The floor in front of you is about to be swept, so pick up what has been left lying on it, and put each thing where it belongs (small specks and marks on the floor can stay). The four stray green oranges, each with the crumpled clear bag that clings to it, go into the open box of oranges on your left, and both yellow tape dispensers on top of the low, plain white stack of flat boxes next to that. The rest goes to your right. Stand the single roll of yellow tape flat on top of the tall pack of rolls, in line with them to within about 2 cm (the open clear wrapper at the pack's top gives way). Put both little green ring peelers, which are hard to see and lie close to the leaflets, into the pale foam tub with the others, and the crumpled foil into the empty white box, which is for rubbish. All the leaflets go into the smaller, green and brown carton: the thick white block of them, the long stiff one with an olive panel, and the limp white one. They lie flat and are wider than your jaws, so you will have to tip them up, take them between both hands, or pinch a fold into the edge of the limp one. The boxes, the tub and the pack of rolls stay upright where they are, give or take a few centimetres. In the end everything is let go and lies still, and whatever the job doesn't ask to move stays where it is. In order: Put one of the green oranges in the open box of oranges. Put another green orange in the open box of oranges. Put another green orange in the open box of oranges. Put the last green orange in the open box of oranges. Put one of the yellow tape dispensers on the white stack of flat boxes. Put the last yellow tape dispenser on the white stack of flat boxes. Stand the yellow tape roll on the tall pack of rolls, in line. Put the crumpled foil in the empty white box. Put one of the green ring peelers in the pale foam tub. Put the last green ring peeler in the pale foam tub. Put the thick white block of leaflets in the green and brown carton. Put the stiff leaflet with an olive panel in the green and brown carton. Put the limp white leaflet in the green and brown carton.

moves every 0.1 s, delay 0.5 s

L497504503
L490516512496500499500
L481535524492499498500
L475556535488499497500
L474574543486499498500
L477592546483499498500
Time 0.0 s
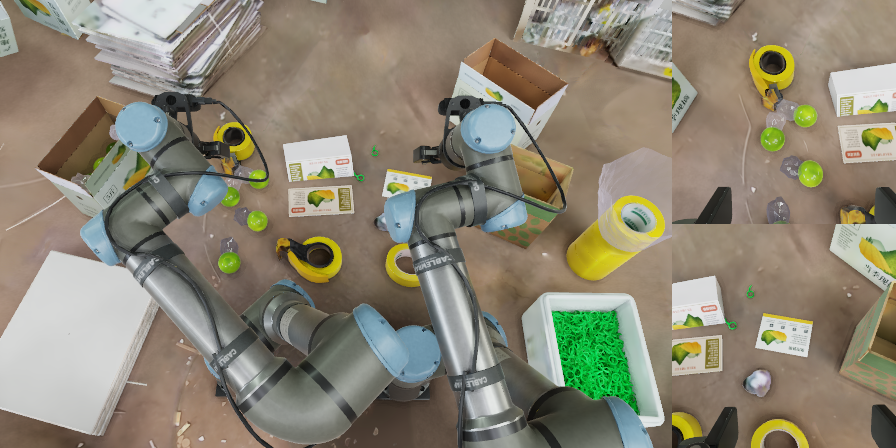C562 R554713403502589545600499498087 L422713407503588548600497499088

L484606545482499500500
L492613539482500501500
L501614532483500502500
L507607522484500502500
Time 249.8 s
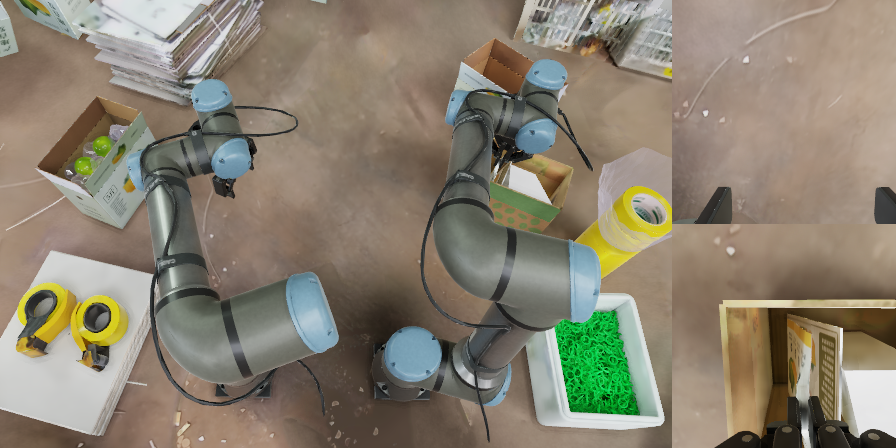C562 R604761433500600500588500453008 L436754414500600500544500590088

hold
hold
hold
hold
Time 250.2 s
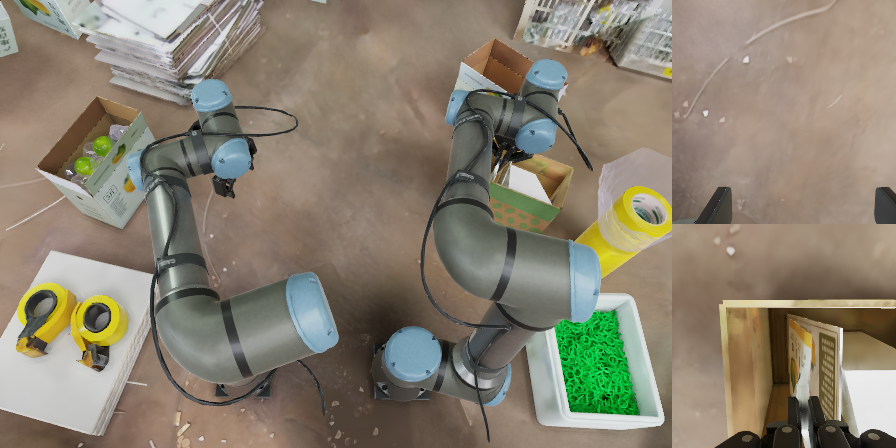C562 R604761433500600500588500453008 L436754414500600500544500590088

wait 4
R500505500
R500510501
R501514501
R501515501
R500513500
R500512500
R500510500
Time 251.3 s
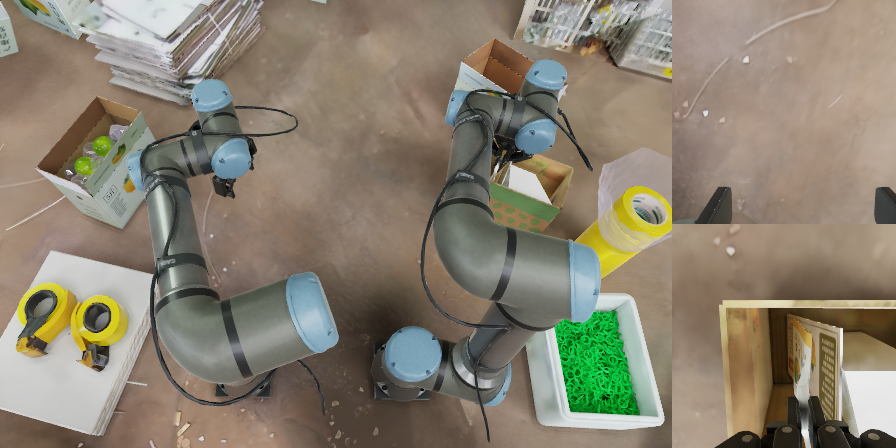C562 R604762433500600500588500453008 L436754414500600500544500590088

R500511500
R500511500
R500511500
R500507500500500500514
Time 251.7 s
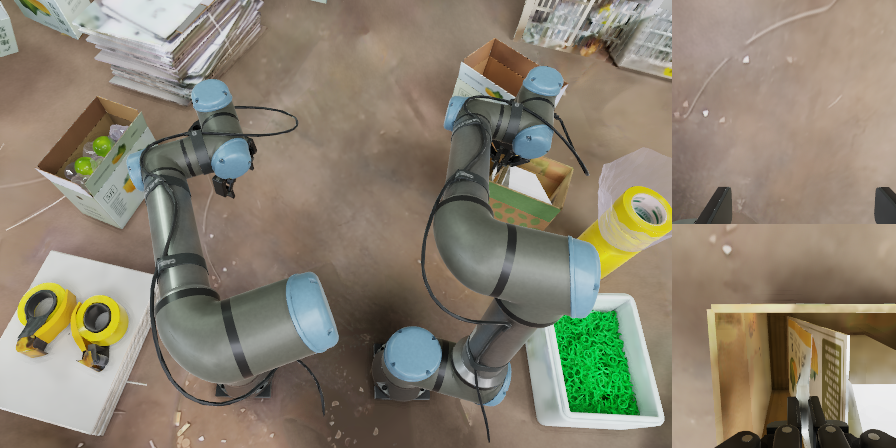C562 R604766433500600500588500453008 L436754414500600500544500590088

R499503499500500500509
R499500499500500500509
hold
R500494500
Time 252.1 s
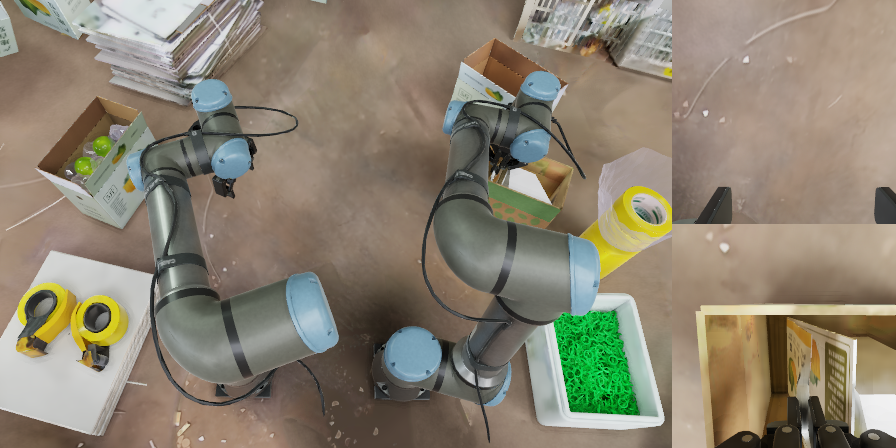C562 R604770433500600500588500453008 L436754414500600500544500590088

R500489500
R500484500
R500483500
R500483500
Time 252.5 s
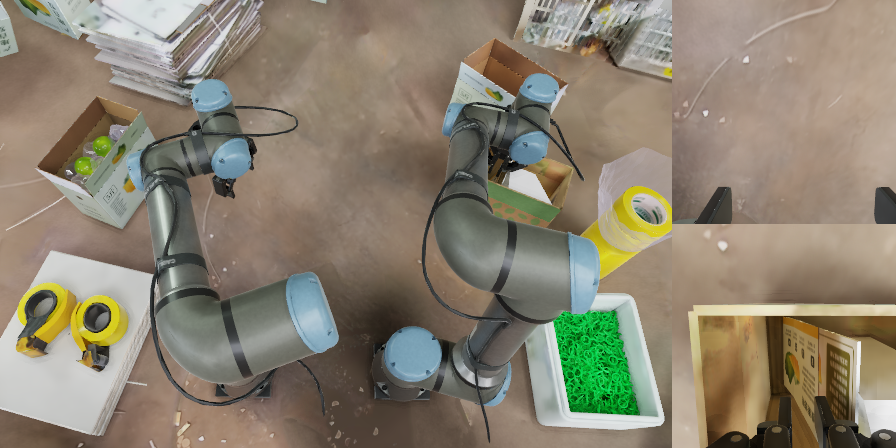C562 R604771433500600500588500453017 L436754414500600500544500590088

R500483500
R500483500500500500507
R500483500500500500507
R500483500500500500510
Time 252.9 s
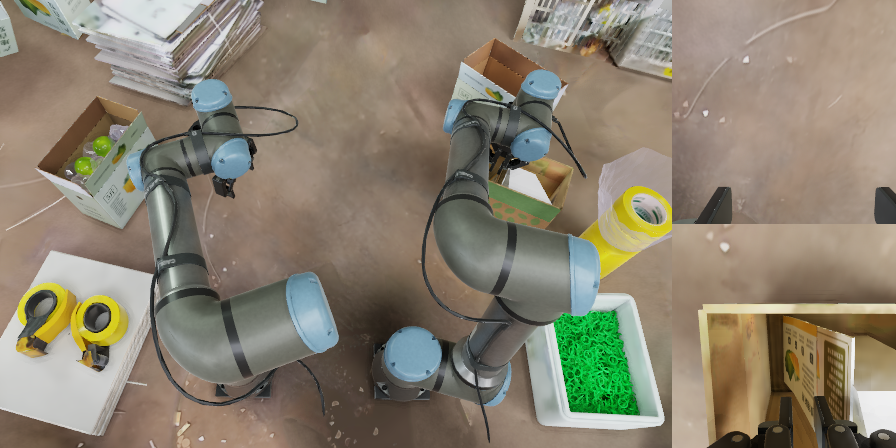C562 R604767433499600500588500453017 L436754414500600500544500590088

R500483500
R500484500500500499505
R500485500
R499490500
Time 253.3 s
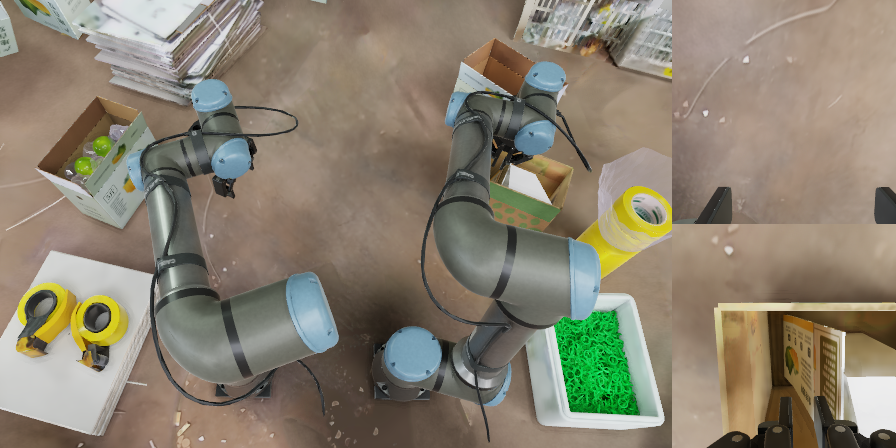C562 R604761433499600499588500453024 L436754414500600500544500590088

R499495501
hold
hold
hold
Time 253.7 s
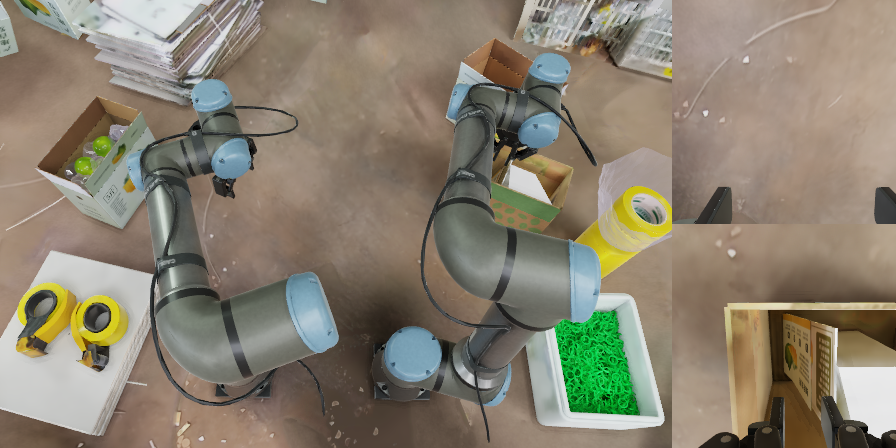C562 R604756433500600499588499453029 L436754414500600500544500590088

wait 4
R490495498501499500500
R466483490501495500500
R434469476500490501500
R410460460499486501500
R402460445499484500500
R408465435500484500500
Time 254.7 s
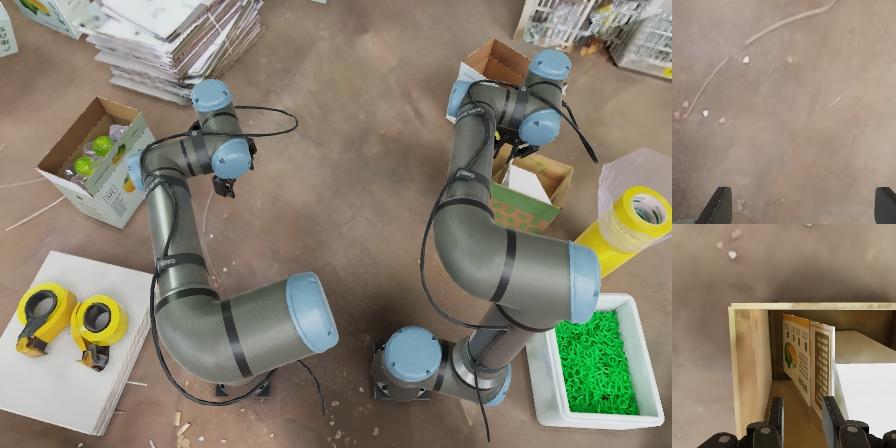C562 R603754433500600500588500453029 L436754414500600500544500590088

R425474433500485500500
R446483442500488500500
R468492460500491500500
R487498481500496500500
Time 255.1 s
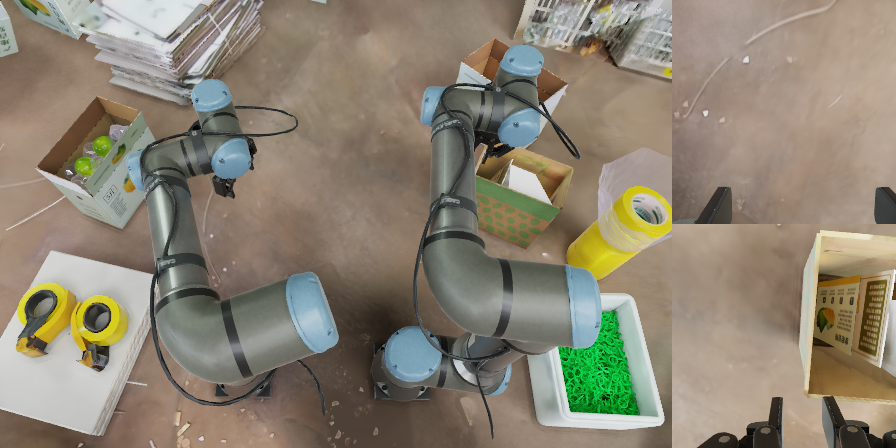C562 R575742421500600500594500467029 L436754414500600500544500590088

R498501495
hold
hold
hold
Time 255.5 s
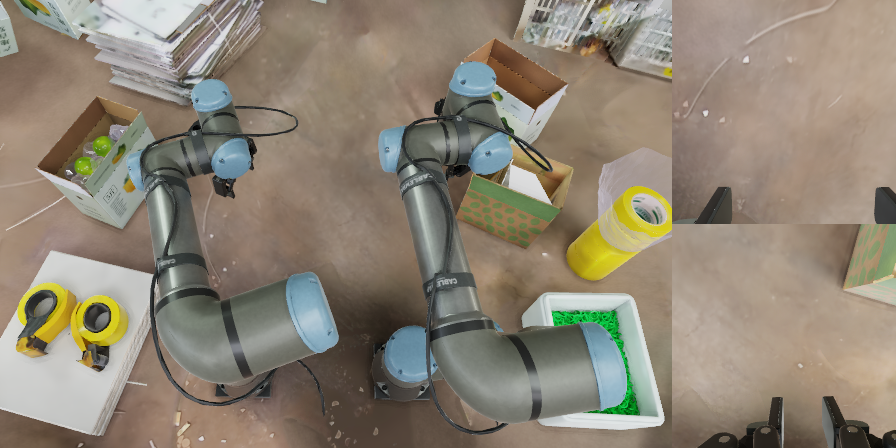C562 R552734400500600500599500483029 L436754414500600500544500590088

hold
hold
hold
hold
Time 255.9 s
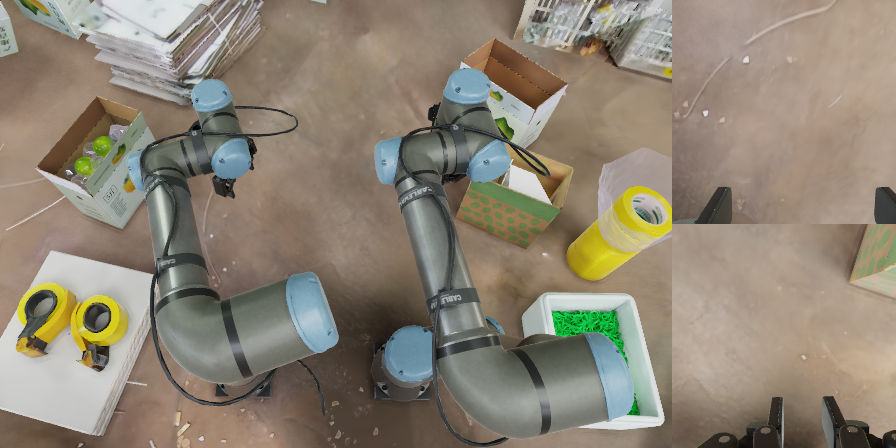C562 R552734399500600500599500484029 L436754414500600500544500590088

hold
hold
hold
hold
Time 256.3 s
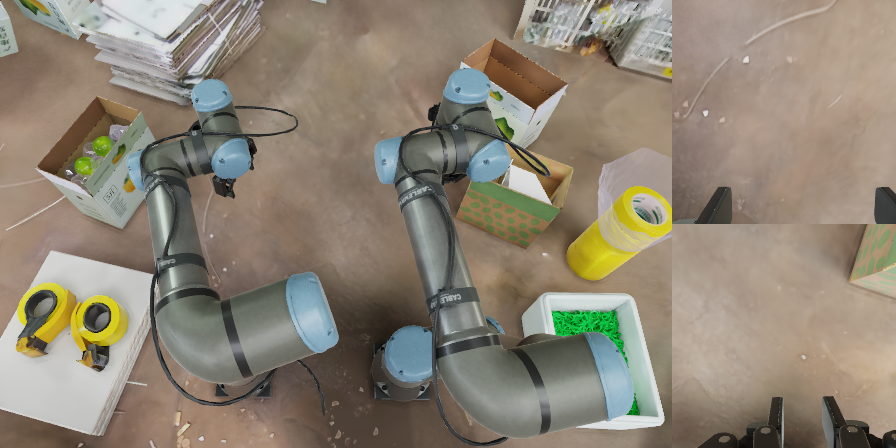C562 R552734399500600500599500484029 L436754414500600500544500590088

hold
hold
hold
hold
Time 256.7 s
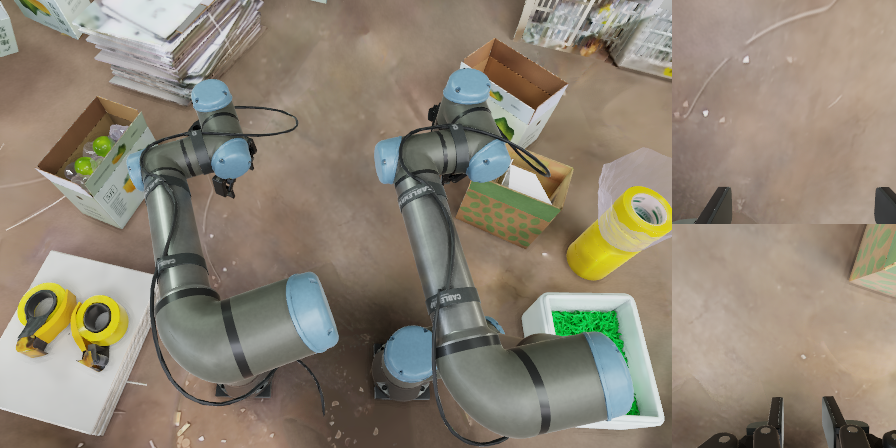C562 R552734399500600500599500484029 L436754414500600500544500590088

done
